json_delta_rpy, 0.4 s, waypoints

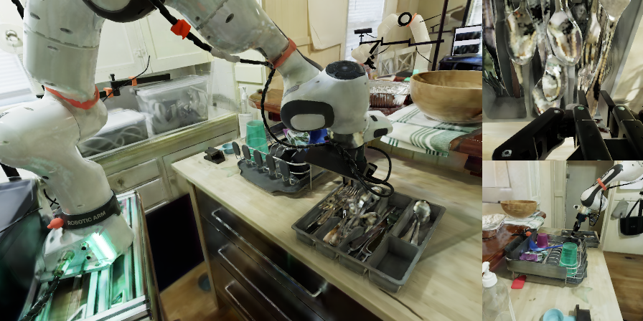R 653 -170 96, 32 21 -93, -38 92 7, 15. Camera 172 -647 495, 30 84 -44, 92 -38 -10

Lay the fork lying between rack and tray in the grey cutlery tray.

{"arm": {"position": {"x": -36.6, "y": 1.8, "z": -19.5}, "rotation": {"roll": 0.2, "pitch": 0.1, "yaw": 0.6}, "grip": 0.00}}
